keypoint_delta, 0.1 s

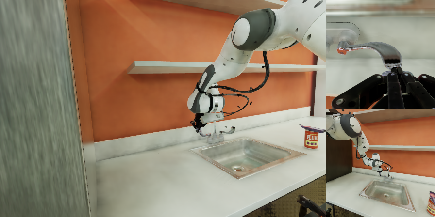R 207 276 1000, -11 88 47, -93 7 -36, 0. Camera 374, -1 12 99, 100 6 0

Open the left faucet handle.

R526500467493498502501498505
